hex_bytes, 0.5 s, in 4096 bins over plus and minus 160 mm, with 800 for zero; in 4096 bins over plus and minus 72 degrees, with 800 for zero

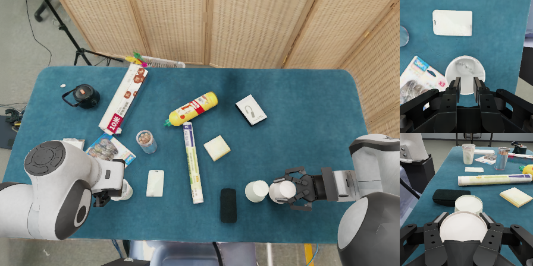R 253 767 110, -90 43 0, -1 -2 100, 48. L -273 724 113, 0 100 0, 1 0 -100, 20. Camera 865, 0 93 37, 100 0 0

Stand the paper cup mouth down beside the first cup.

7FF80580480080080070880480180E7F9800801C2C
